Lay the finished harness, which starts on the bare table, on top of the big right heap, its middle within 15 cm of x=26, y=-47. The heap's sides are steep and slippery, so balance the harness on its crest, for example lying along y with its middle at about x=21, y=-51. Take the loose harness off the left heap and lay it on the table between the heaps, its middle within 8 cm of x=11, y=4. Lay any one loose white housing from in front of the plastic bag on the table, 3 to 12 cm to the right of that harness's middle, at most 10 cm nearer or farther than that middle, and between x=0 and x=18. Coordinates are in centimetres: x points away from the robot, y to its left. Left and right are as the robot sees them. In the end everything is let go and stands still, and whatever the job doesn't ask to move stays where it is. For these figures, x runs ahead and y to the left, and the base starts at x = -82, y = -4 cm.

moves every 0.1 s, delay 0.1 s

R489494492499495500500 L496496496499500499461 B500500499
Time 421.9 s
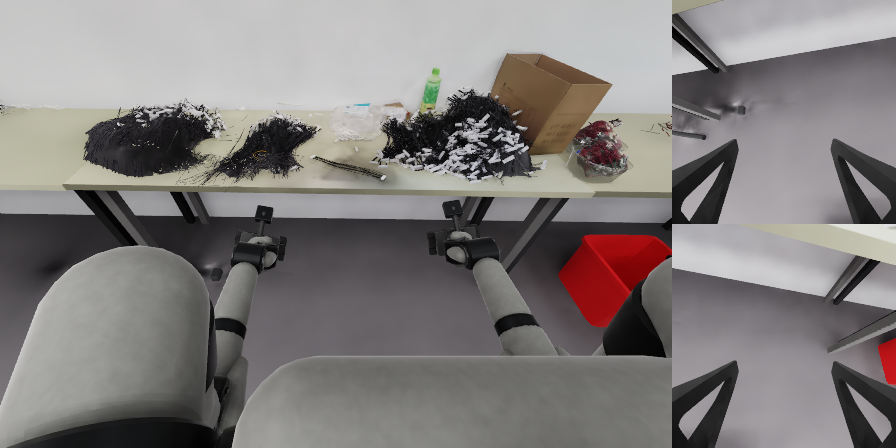C548 R585655381511565576598481503089e577603262 L448658379489567573598521496089e457604262

R480489482497491500500 L491490494498499499461
R485494485497493500500 L492492495499499499475
R485499482496493501500 L490492495499499499495
R479495478495491501500 L491492491498499498500
R472489476496488501500 L486488491498499498500
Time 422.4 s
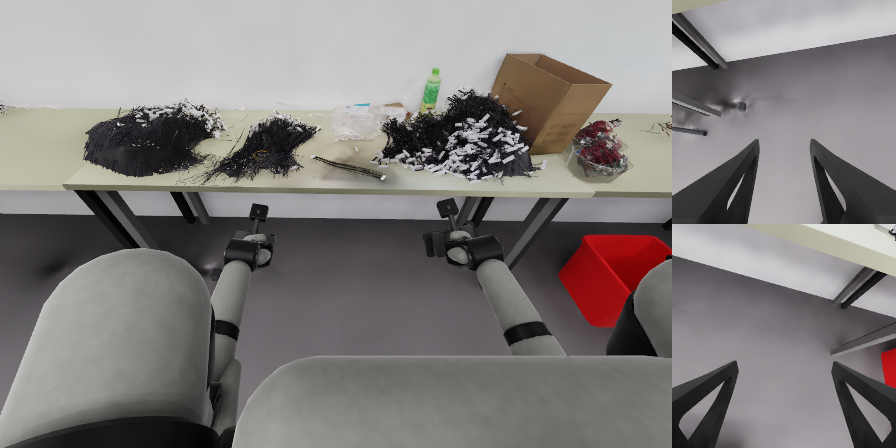C548 R577649376503567574597480515089e580604257 L445655376489569571598519496048e454604260

R482494483497492500500 L491491494
R484495482496492500500 L490490493498499498500
R478493478495490500500 L489489490497499497500
R472488477495488500500 L484484490497499498500
R483495484496493501500 L490490494
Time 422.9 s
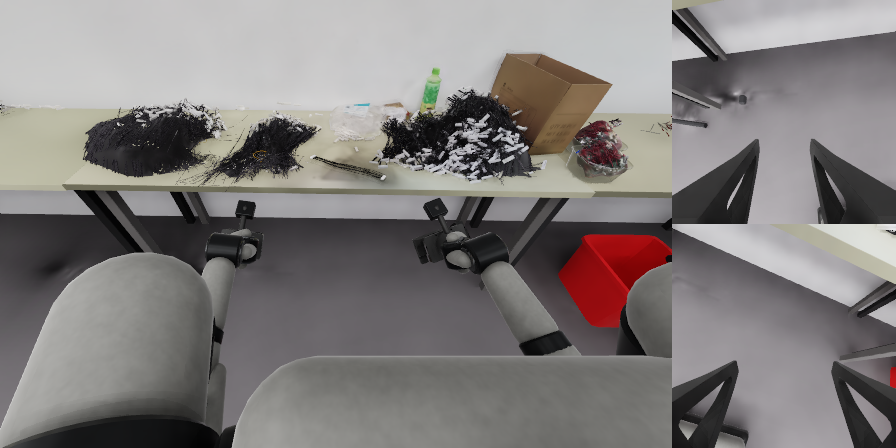C548 R565643367491571570593480532089e586603252 L439650371490573568599516497048e451603257

R484495484496493501500 L491491494499499499500
R478492479496490500500 L490489491498499497500
R472488476496488501500 L485485490498499498500
R482493482496492501500 L490489494
R483494483496492500500 L492491492498500498500
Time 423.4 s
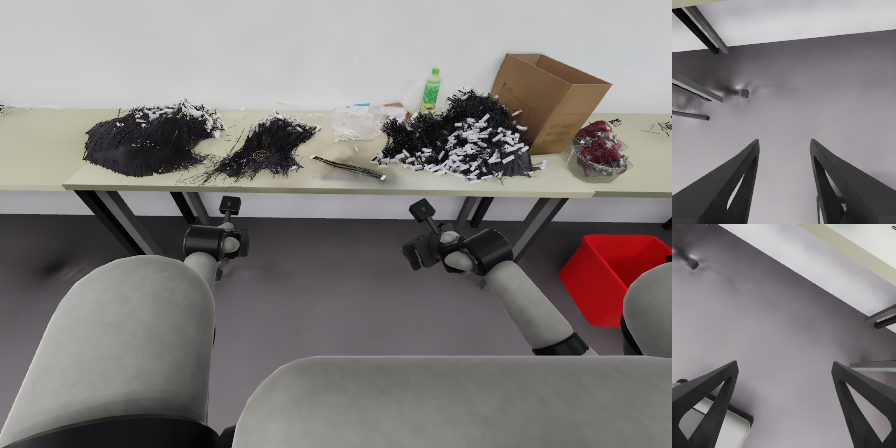C548 R554637358481574565587482546089e592600251 L433644368491575565599514498048e447602255

R476491479495489500500 L490490489496499497500
R472485478496488500500 L484484490497498498500
R485490488498493500500 L492489495
R484492486497492500500 L492489495499500499500
R479490480495490500500e514486510 L490488492498500498500
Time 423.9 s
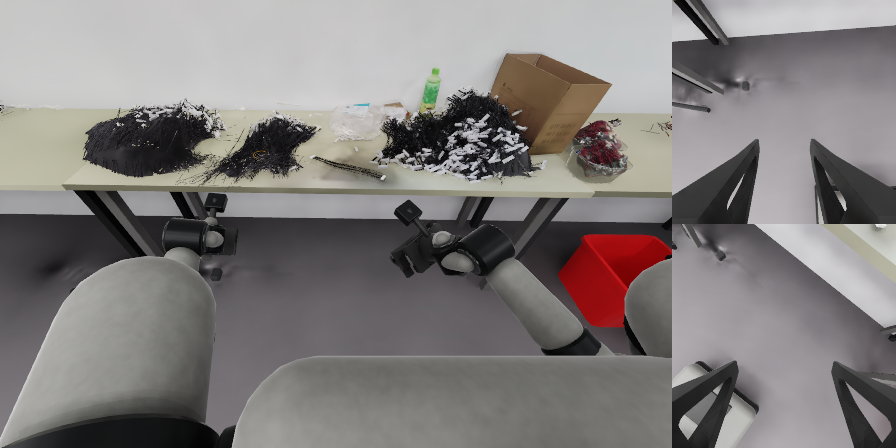C548 R544632350472577557579484560089e596597252 L429639363492579561599510499048e443601253

R473484477495488500500e514483513 L484483491498499498500
R486488488498493499500 L491489493
R484490487498492500500 L492490494499500499500
R478489480496490500500 L490488491498499498500
R473485476495488500500 L485485490497498498500
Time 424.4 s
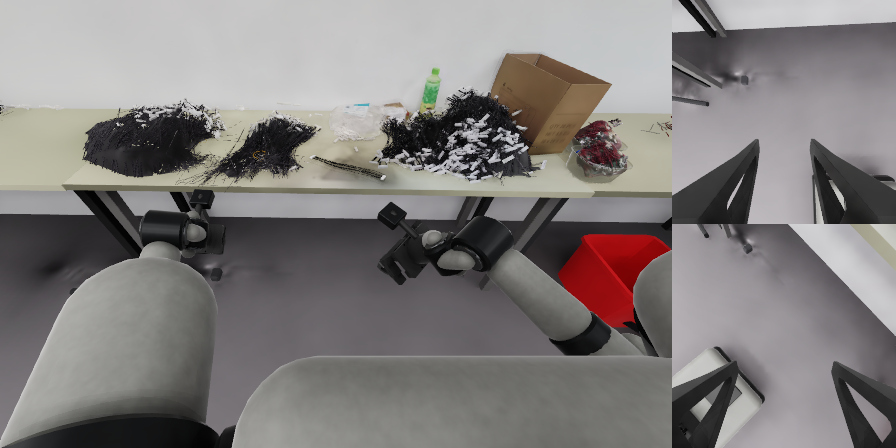C548 R532627341464580547568488573089e600591257 L423634358494581558600508500048e440599252

R483488486498492500500e509482517 L492488494
R483489486497492500500e509481518 L492488494499500498500
R482488484497491498500 L489485492498500498500
R476485480496489499500 L484483490497499498500
R482489487497493501500 L492488495
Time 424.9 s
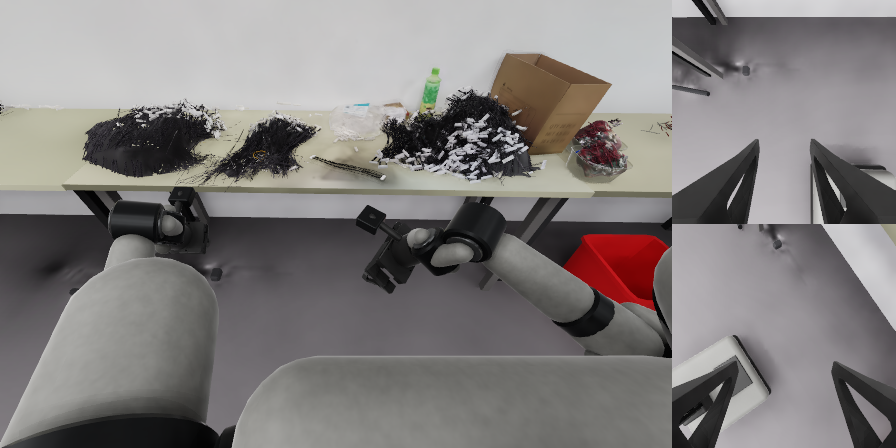C548 R521621331458583536554492584089e602584265 L417629353496584553600504502048e435596251

R482488488498492501500e501484517 L492488497
R479489482496491500500e501481520 L493489495499500498500
R481486485497491500500 L490488493
R485489491499493500500 L493490495498500499500
R489494491498495500500 L496492497e490491499
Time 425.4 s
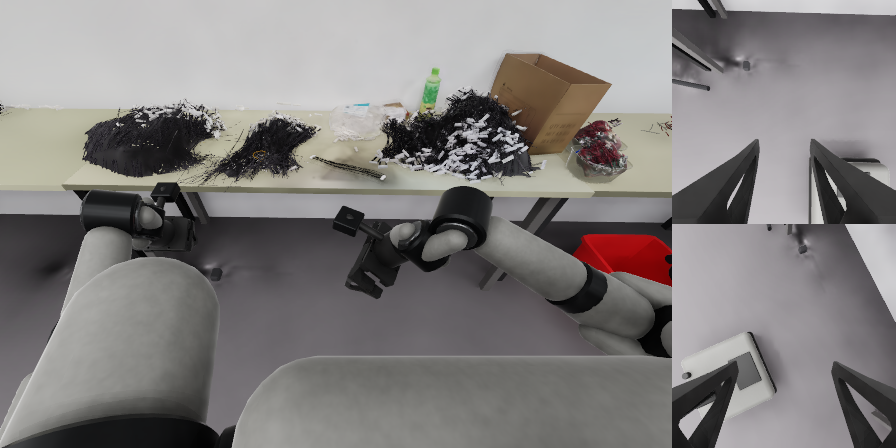C548 R511614324453584526541495591089e601578273 L413624350497586551600502502048e432593251

R491496491497496500500 L497493498
R491496492497496500500e500484513 L492494498500499500500
R491497491497496500500e502481514 L493495499
R495495498 L496496499
R497497498500499499500 L497496499
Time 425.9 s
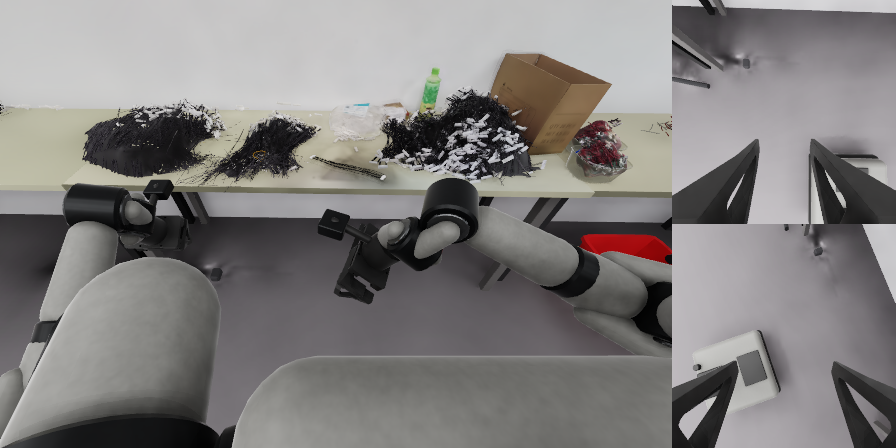C548 R506612320451585520534498594089e599573278 L411621349498586550600501502048e429590250

R495498495498497500500e502485508 L497496499499499499500
R494498494498497500500e503481510 L498497498
R497496500500499500500 L498496499
L498496500e494494498
R499501498e501495502 L499497501e494495499
